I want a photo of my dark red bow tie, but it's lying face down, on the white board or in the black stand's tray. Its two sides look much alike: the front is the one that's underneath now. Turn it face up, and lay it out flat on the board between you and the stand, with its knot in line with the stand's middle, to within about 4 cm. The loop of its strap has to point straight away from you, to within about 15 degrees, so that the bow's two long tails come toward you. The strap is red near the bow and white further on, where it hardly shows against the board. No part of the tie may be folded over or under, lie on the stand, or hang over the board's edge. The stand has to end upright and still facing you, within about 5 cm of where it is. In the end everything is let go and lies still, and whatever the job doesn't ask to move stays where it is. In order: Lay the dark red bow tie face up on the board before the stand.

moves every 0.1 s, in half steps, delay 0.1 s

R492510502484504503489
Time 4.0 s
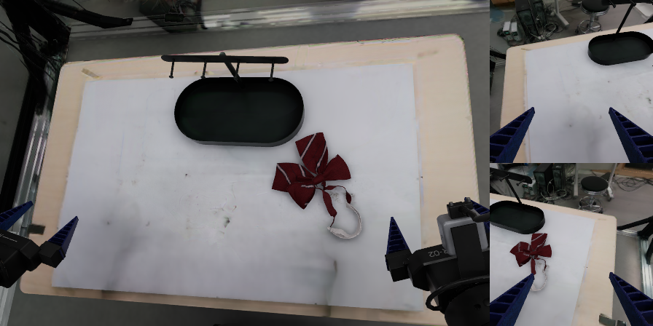C570 R533664276482557580597498523104e556581168 L374667282525558577595500469103e345584177

R484518503470510508489
R475512510469508510482
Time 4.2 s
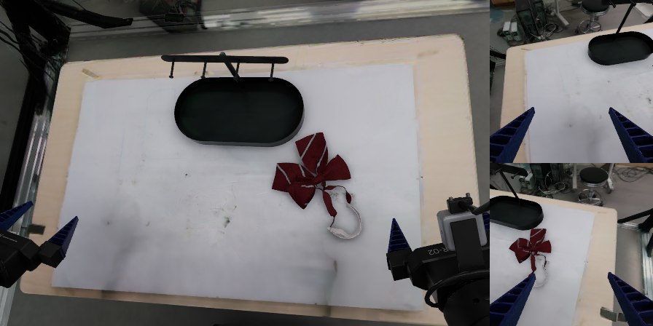C570 R533666276484566574598503519094e558581171 L374667282525558577595500469103e345584177

R474516508466508508487
R476516507466508508482
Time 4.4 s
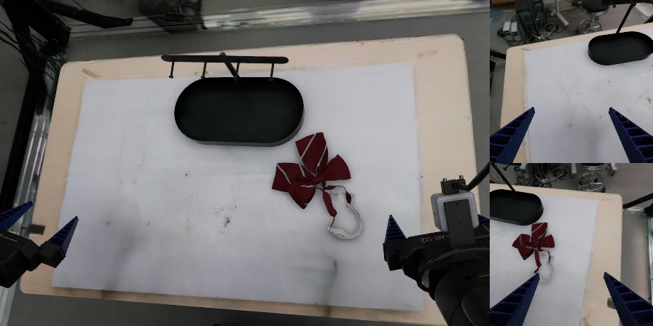C570 R531669276484574565599508515083e562583177 L374667282525558577595500469103e345584177

R475516510466508508488
R477520509466510508482
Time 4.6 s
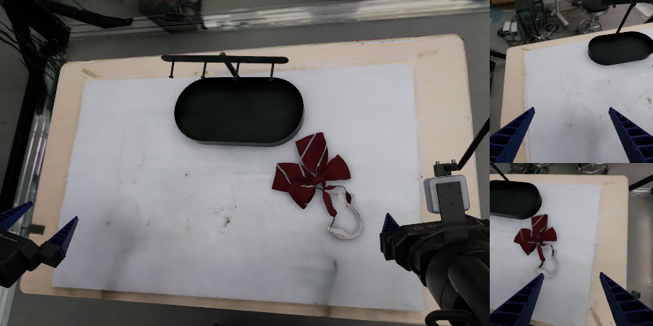C570 R528670276484581556599513510073e565585185 L374667282525558577595500469103e345584177

R479522509466510506487
R482526507466510504481
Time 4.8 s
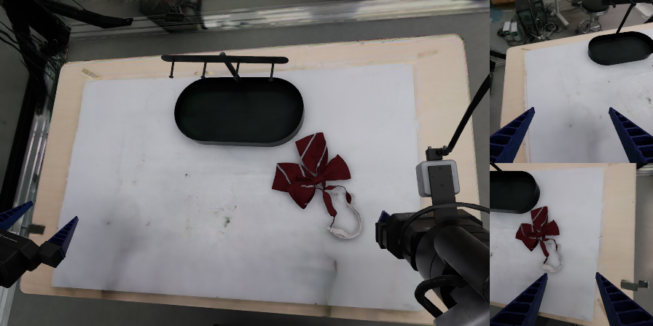C570 R526673277484587546599517504061e567588193 L374667282525558577595500469103e345584177

R480528507466510504487
R478532507466512504489
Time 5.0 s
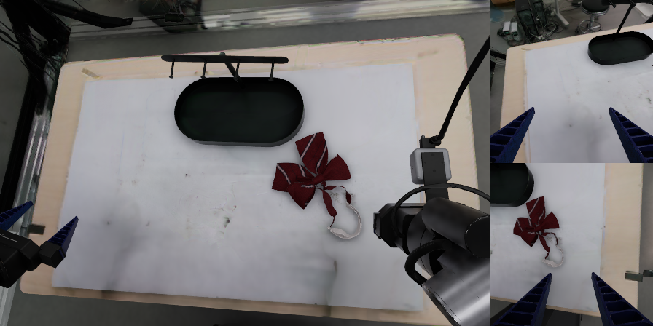C570 R524676277484592535598518498050e567592201 L374667282525558577595500469103e345584177

R481534509466514504495
R480536507464514504493
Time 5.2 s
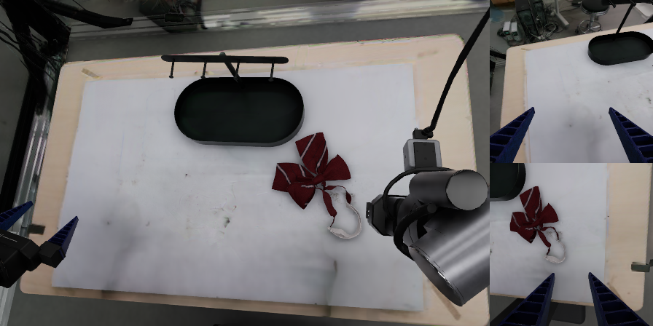C570 R522679277484596524598519491046e565597210 L374667282525558577595500469103e345584177

R480538507464514502495
R480540507466514500493
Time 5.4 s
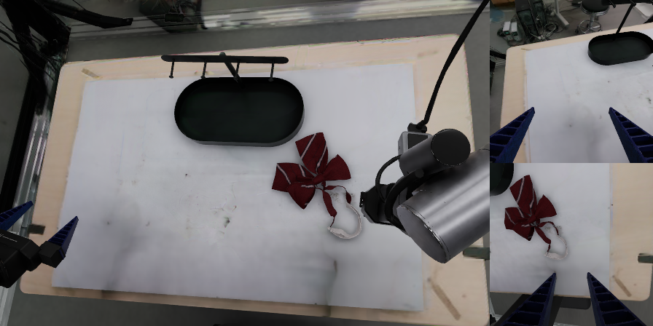C570 R521682277484598515597518485043e563600216 L374667282525558577595500469103e345584177

R480542505466514500495
R482540503468512500494
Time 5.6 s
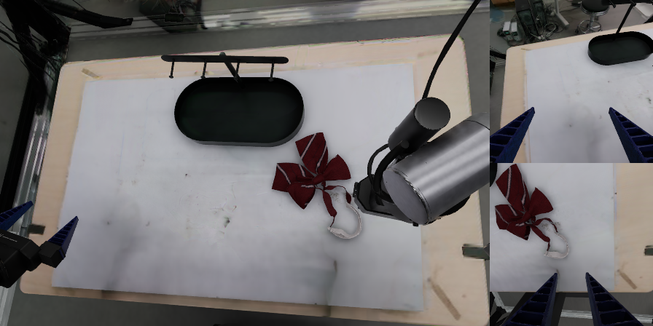C570 R518687278484599501596515476038e558605225 L374667282525558577595500469103e345584177

R486536505472510500500
R490528503476508499500
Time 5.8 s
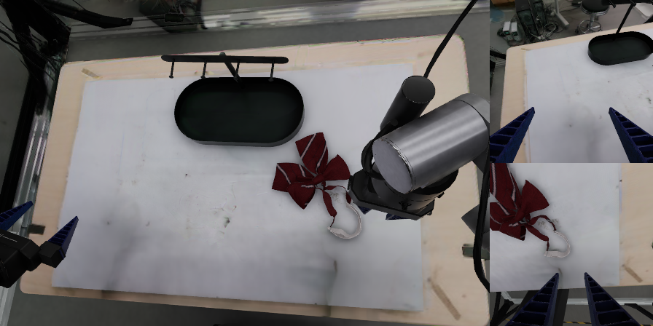C570 R516691278484598491595513471035e554607231 L374667282525558577595500469103e345584177

R494516500486506499500
R494512500490504499495
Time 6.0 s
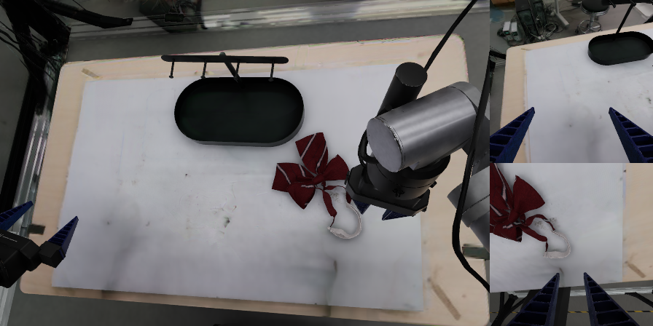C570 R516693279484598486594511469035e551609235 L374667282525558577595500469103e345584177

R494514500488504501495
R492514500488504501500
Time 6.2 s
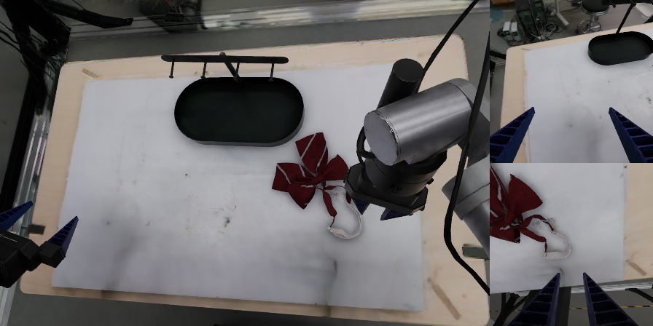C570 R515694279484597482594510467031e549609237 L374667282525558577595500469103e345584177

R496512500490504499500
R494510498492504500500
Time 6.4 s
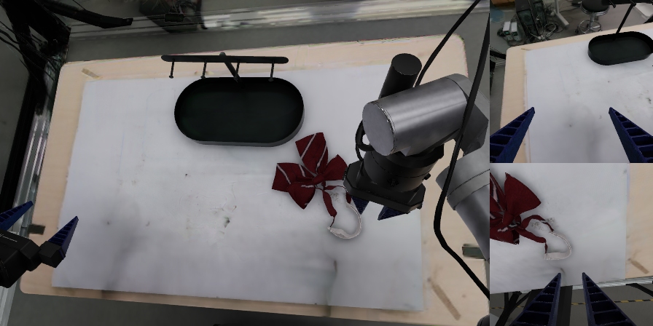C570 R515695279484597479593508465031e547610240 L374667282525558577595500469103e345584177

R494508500492504500500e493494520
R496510498492502500500e493492522
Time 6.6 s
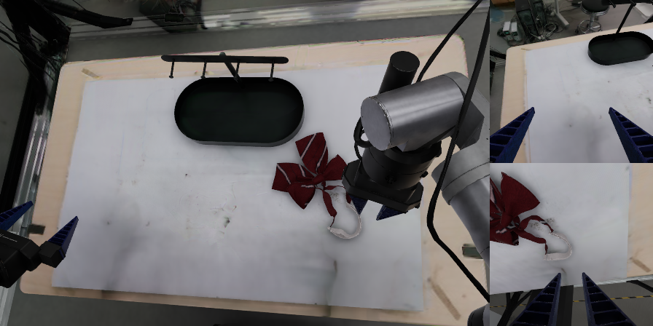C570 R514696279483596478593508464031e547610241 L374667282525558577595500469103e345584177

R498510502494502498500
R500506500
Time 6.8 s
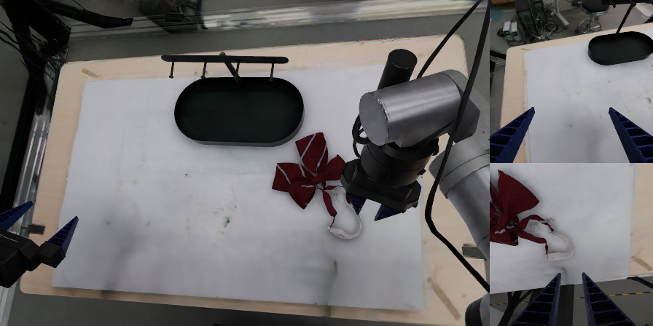C570 R514697279484595475593506463031e546609243 L374667282525558577595500469103e345584177

hold
hold
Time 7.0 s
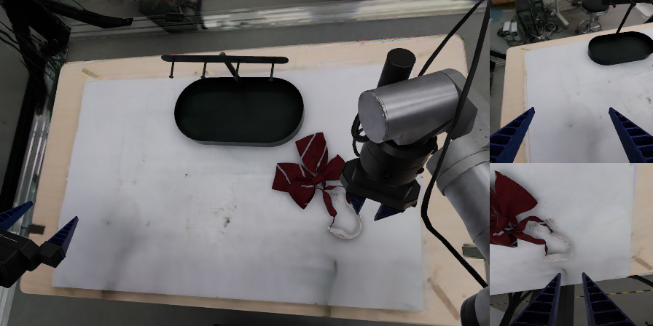C570 R514697279483595475593506463031e545609244 L374667282525558577595500469103e345584177

hold
R493528490
R491552486
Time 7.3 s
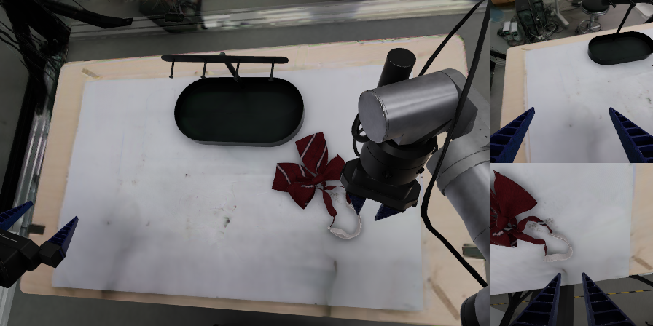C570 R513699279483595475593506463031e544610244 L374667282525558577595500469103e345584177

R491558481
R497534488
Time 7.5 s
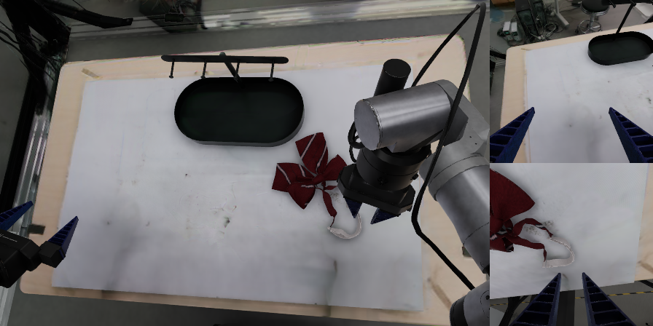C570 R512705277483595475593506463031e542611244 L374667282525558577595500469103e345584177

R497528490
R498528492
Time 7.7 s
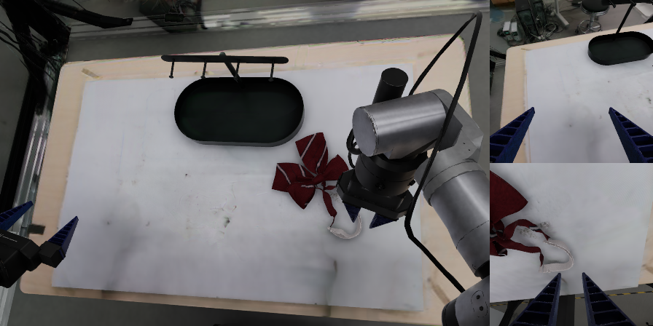C570 R512707277483595475593506463031e541612244 L374667282525558577595500469103e345584177

R495528488
R497524490
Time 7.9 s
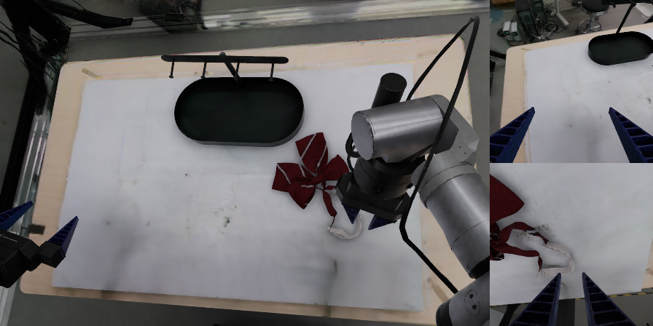C570 R511710276483595475593506463031e540613243 L374667282525558577595500469103e345584177

R500518492
R500514494
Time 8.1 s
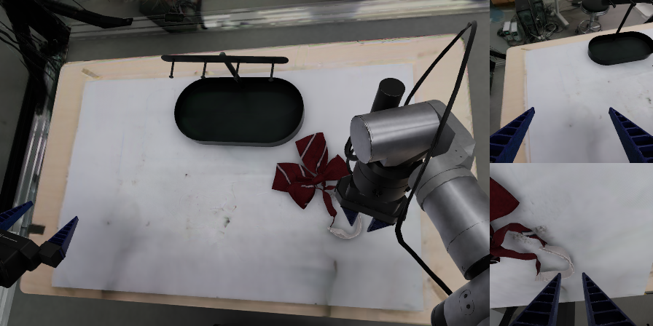C570 R511712275483595474593506463031e539614243 L374667282525558577595500469103e345584177

R500514496
R498514494
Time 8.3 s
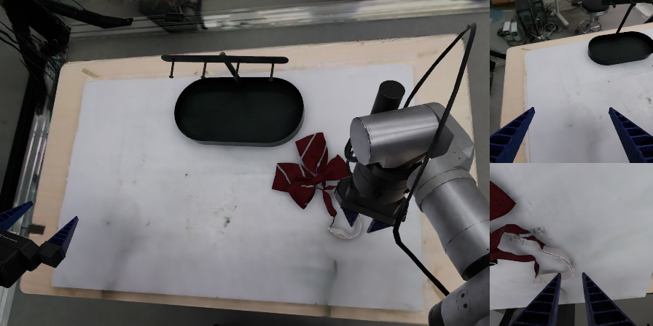C570 R511713275483595474592506462031e539614243 L374667282525558577595500469103e345584177

R500512496
R500510496
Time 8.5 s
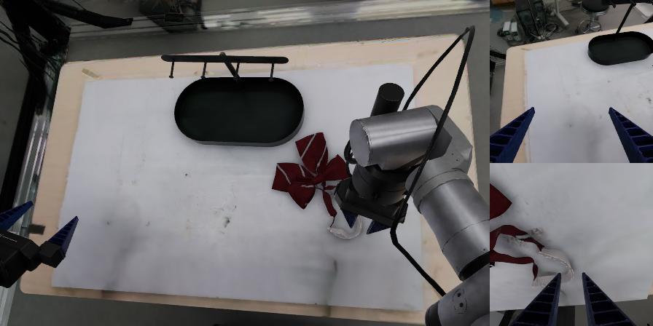C570 R511714275483595474592506462031e538614243 L374667282525558577595500469103e345584177

R500510496
R498508498500500500495
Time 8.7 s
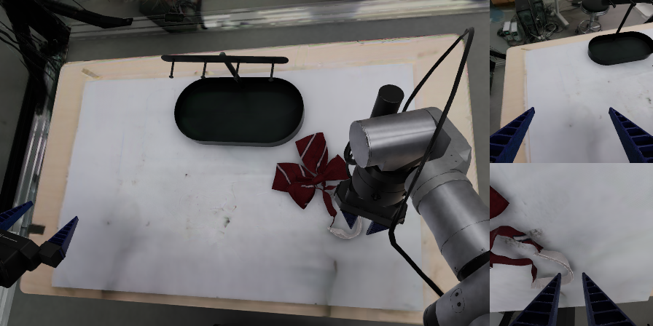C570 R511715274483595474592506462031e537615244 L374667282525558577595500469103e345584177

R500506498500500500495
R502502498500500500490
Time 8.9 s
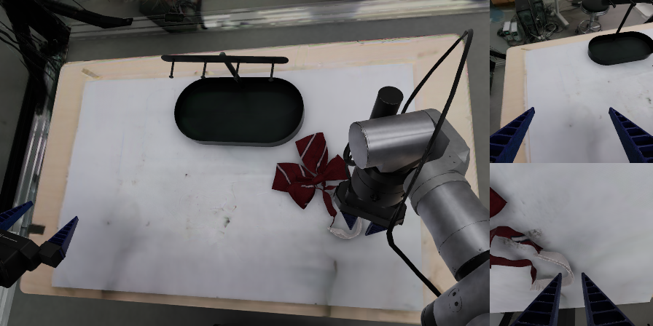C570 R511715274483595474592506462027e537615244 L374667282525558577595500469103e345584177

R500502500500500500490
R500502500500500500490
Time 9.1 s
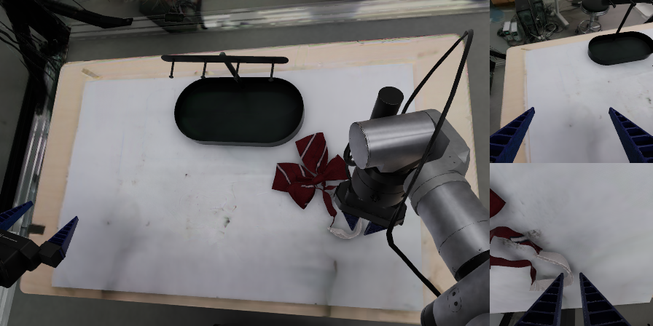C570 R511715274483595474592506462019e537615244 L374667282525558577595500469103e345584177

R500500500500500500491
R500500500500498500492
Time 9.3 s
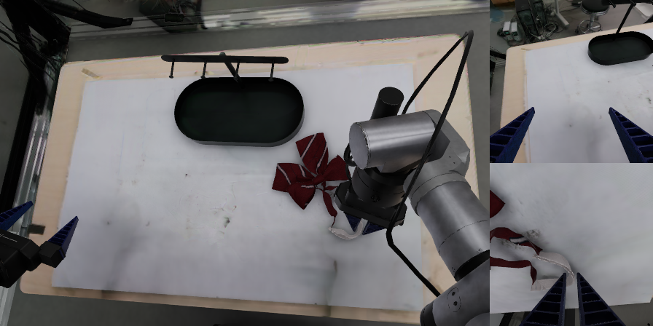C570 R511715274483595474592506462013e537615244 L374667282525558577595500469103e345584177

R500500500500498500494
R500500500500500500495
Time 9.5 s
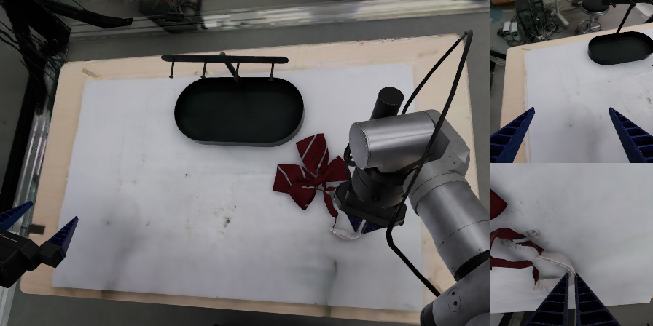C570 R511715274483595474593506463009e537615244 L374667282525558577595500469103e345584177

R500500500500500500495
R500500500500500500495
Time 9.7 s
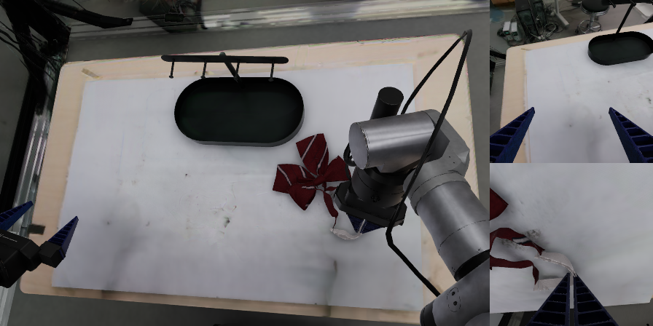C570 R511715274483595474593506463006e537615244 L374667282525558577595500469103e345584177

R500500500500500500495
R500500500500500500495
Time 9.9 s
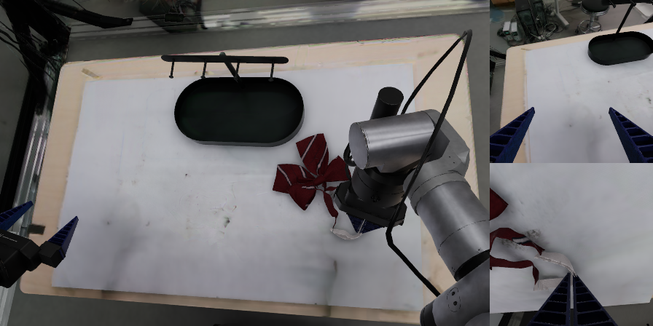C570 R511715274483595474593506463006e537615244 L374667282525558577595500469103e345584177

R494456508500500500495
R489414517500500500505
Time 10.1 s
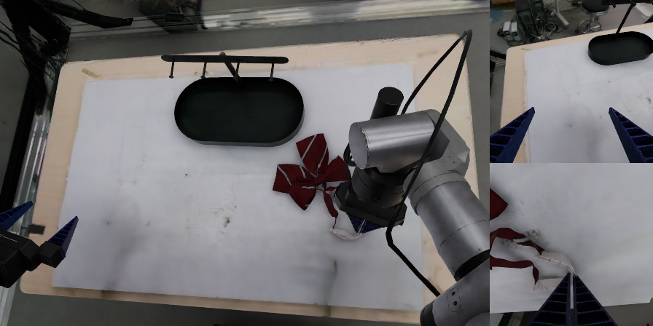C570 R511713274484595473592505462006e539614243 L374667282525558577595500469103e345584177

R484394529
R482396529
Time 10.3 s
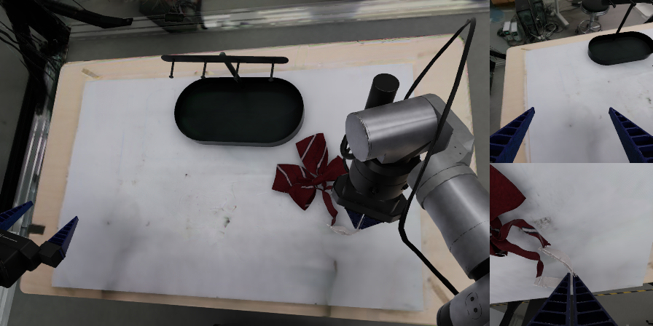C570 R509702276484595473592505462006e542612244 L374667282525558577595500469103e345584177

R480396535500502502500
R480396535496504502500
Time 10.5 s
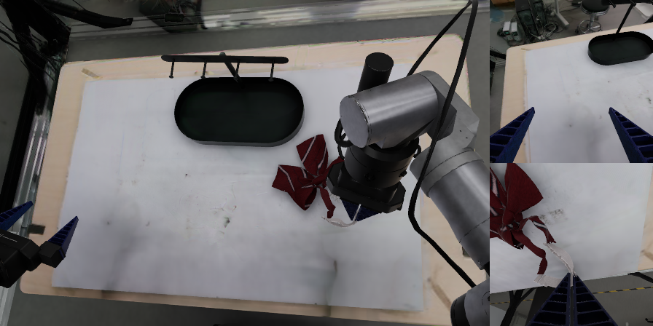C570 R507692279483595472592505461006e544609246 L374667282525558577595500469103e345584177

R474396530494506502500
R467398522494508502500e512454539
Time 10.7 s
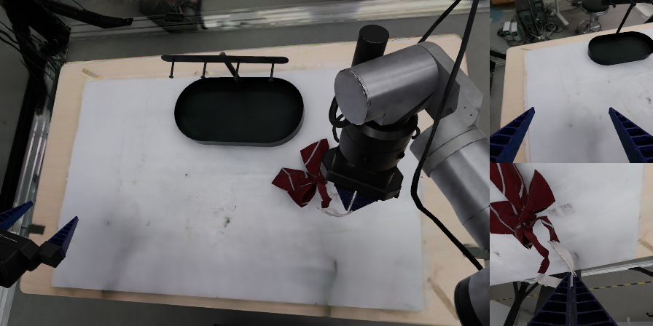C570 R505681281482594470591504459006e544605249 L374667282525558577595500469103e345584177

R456406497490512503500e516456531
R450416475486512501500
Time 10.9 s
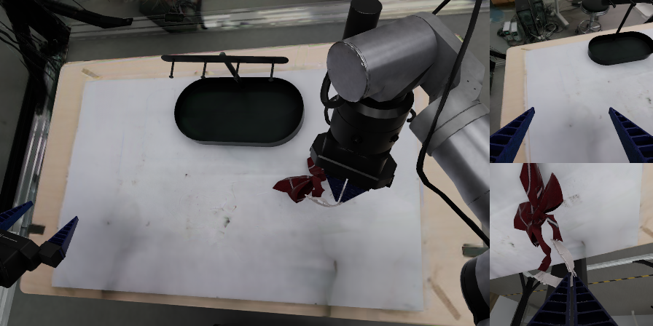C570 R500671282479593468589504454006e545602252 L374667282525558577595500469103e345584177

R441426453484512503500
R437430452484514505500
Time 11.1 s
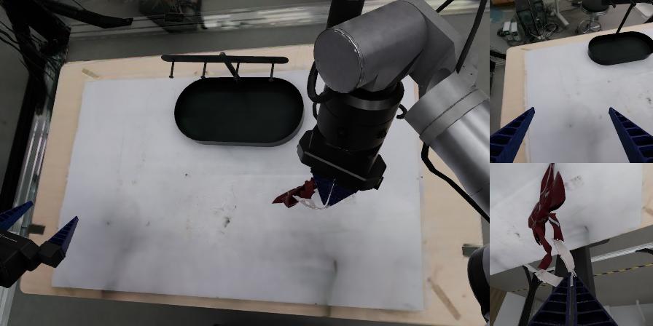C570 R494663277477590463586501449006e546601253 L374667282525558577595500469103e345584177

R462458470490506505500e512482505
R487488491e512480505
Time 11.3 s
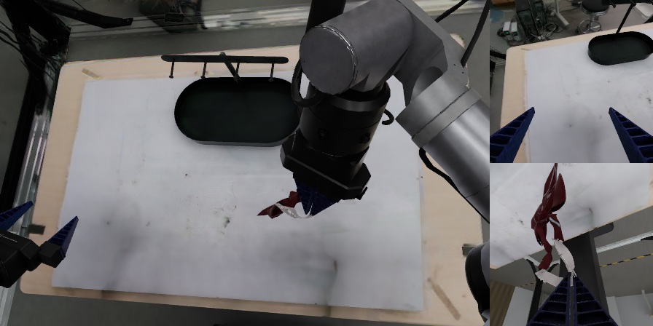C570 R489658273474588460585501447006e546599254 L374667282525558577595500469103e345584177

R504500500
hold
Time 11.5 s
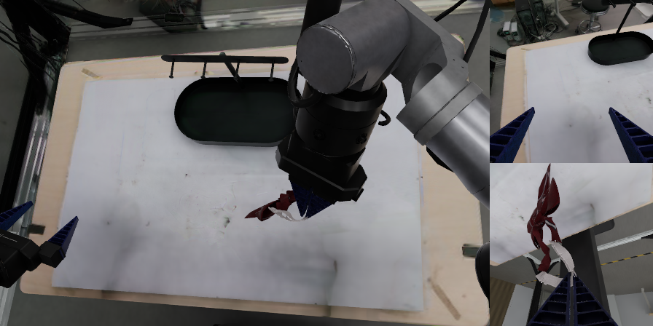C570 R489658274475588460585500447006e547598254 L374667282525558577595500469103e345584177

hold
hold
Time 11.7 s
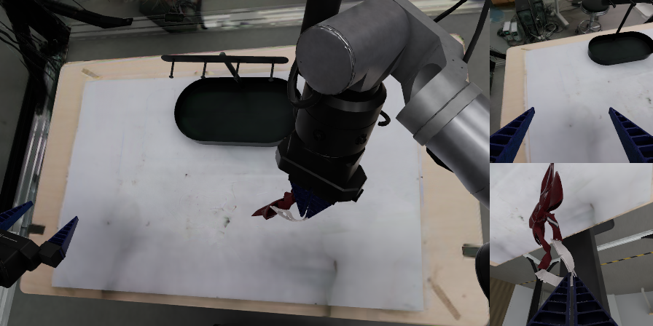C570 R489658274475588460585500447006e547598254 L374667282525558577595500469103e345584177

hold
hold
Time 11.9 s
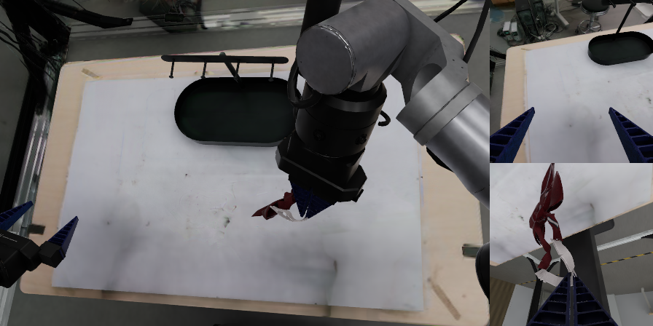C570 R489658273475588460585500447006e547598254 L374667282525558577595500469103e345584177

R479500479494506500500
R456500461486512501500
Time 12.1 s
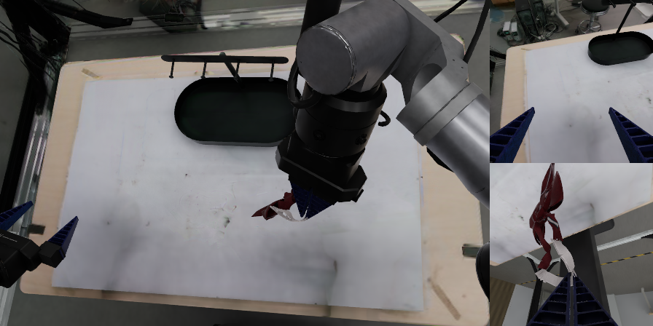C570 R488658273474588460583499445006e546599254 L374667282525558577595500469103e345584177

R443502447482512501500
R464502468488508501500e504486508
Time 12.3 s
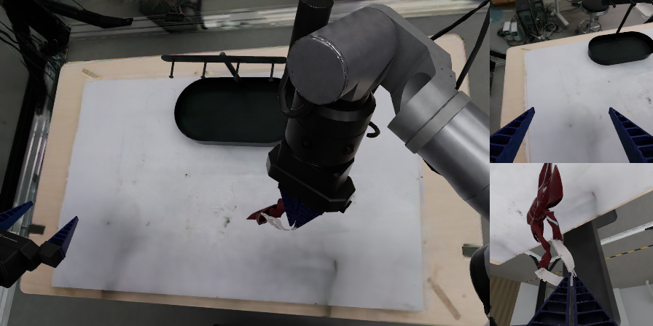C570 R482658268472585455580496441006e546600254 L374667282525558577595500469103e345584177

R464502468488508503500e509480512
R462504462486510499500
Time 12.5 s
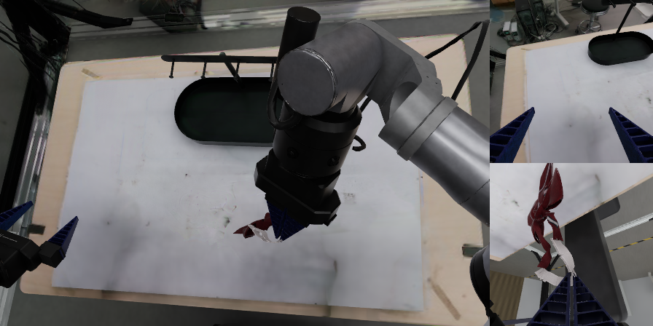C570 R479658265469583453578494438006e546599255 L374667282525558577595500469103e345584177

R447504447482510501500
R464502468488506501500
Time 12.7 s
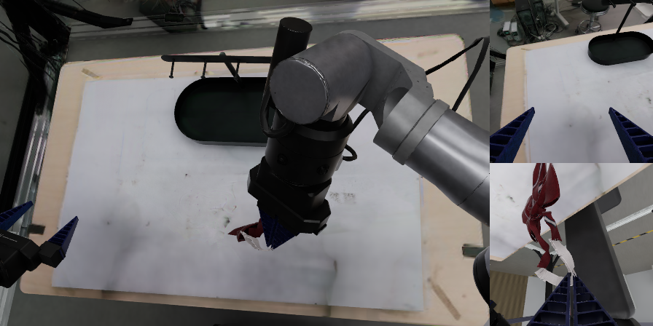C570 R473658260467580449576490436006e545600255 L374667282525558577595500469103e345584177

R466502468488508501500e494498506
R453504459484512499500e492502504
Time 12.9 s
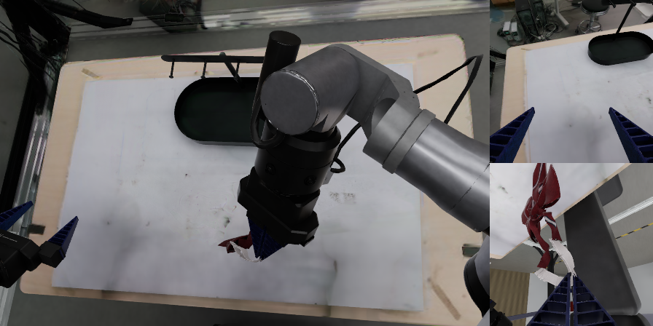C570 R470658257465577447574488434006e544601255 L374667282525558577595500469103e345584177

R449506449482510499500
R466502468488506501500
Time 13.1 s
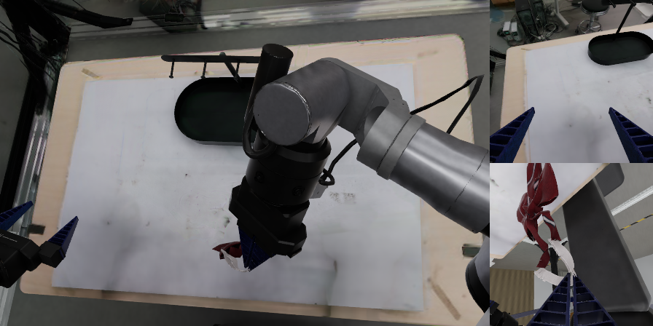C570 R466659253464575445572484432006e543601255 L374667282525558577595500469103e345584177

R466504468488506501500
R454506461484510499500
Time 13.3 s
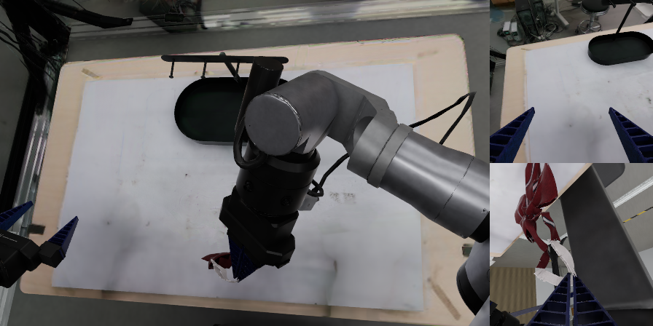C570 R462659250462572442569481431006e541604254 L374667282525558577595500469103e345584177

R445508447480510499500
R468506468488506499500
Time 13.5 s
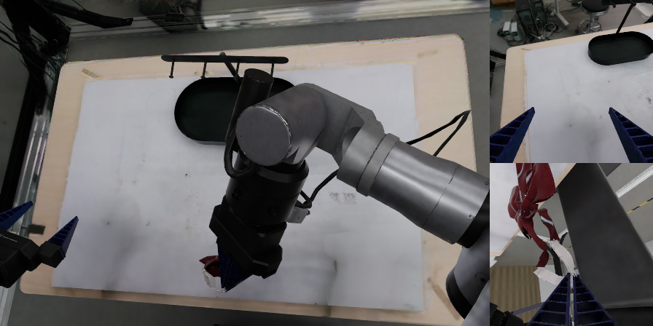C570 R456660245460568439567475430006e539606254 L374667282525558577595500469103e345584177

R465522488486508499500
R450536501482512499500
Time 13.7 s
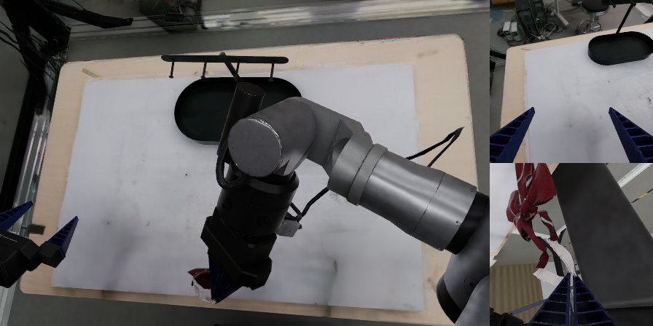C570 R453661243459566437565472429006e536608253 L374667282525558577595500469103e345584177

R462528498486508499500
R489530525496504498500
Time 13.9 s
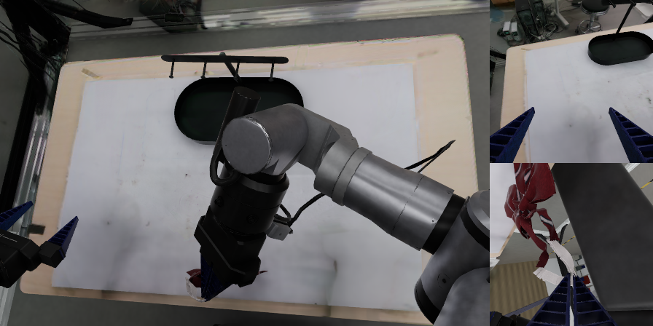C570 R448664243457563435563468429006e532610254 L374667282525558577595500469103e345584177

R501538550
R502544562502502498500
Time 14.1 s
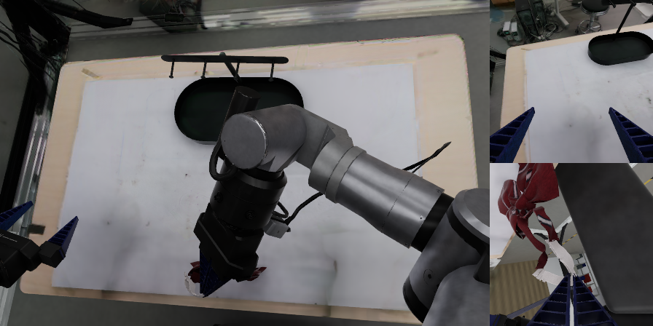C570 R448667246457563435563469429006e530611255 L374667282525558577595500469103e345584177

R500526538
R502530534506502498500
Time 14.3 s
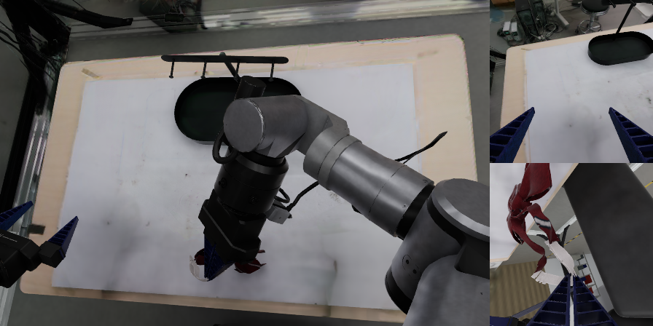C570 R448671252457563436562469428006e526610257 L374667282525558577595500469103e345584177

R503542544510502499500
R501552556510504499500
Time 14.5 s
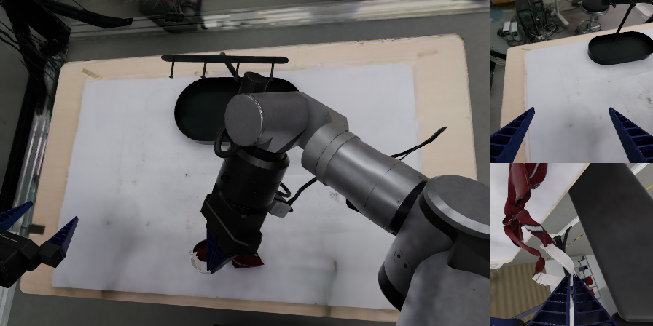C570 R449675256457566438562472427006e523610258 L374667282525558577595500469103e345584177

R502534534
R502534534510504497500
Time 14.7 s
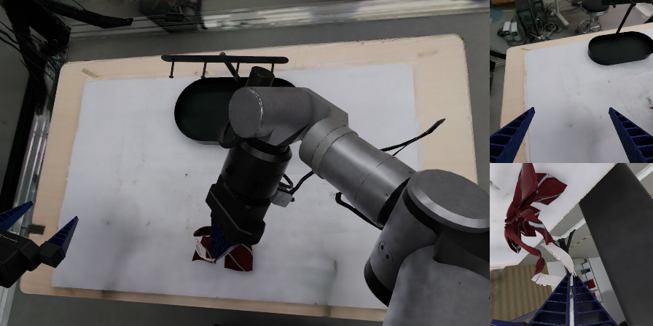C570 R449679261456567440561473425006e521610259 L374667282525558577595500469103e345584177

R501544546518502499500
R501552552520504499500
